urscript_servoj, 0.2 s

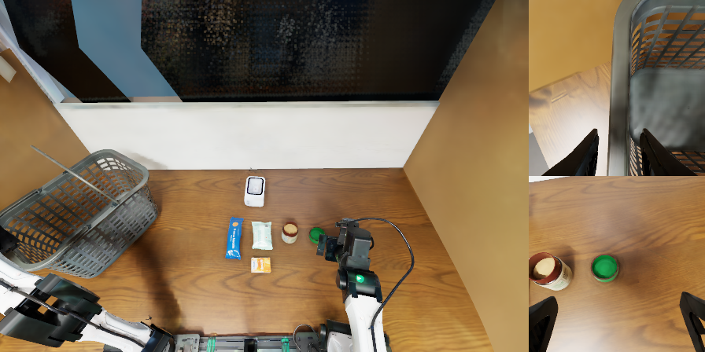R joints -11 48 38 -32 -2 0, 269 -296 204, 74 -12 -67, -16 -99 0, 97. L joints 64 106 116 -66 4 5, 205 657 311, 30 49 -82, 85 -52 0, 32. Camera -49 -47 916, 64 -1 -77, -2 -100 0
servoj([-0.1982, 0.8336, 0.6691, -0.5667, -0.0297, 0.0051]) # right
rq_move(2) # right
servoj([1.1099, 1.8441, 2.0303, -1.1531, 0.0612, 0.0807]) # left
rq_move(170) # left

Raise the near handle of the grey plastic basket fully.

rq_move(0) # right
servoj([1.1077, 1.8395, 2.0042, -1.1335, 0.0571, 0.0741]) # left
rq_move(173) # left
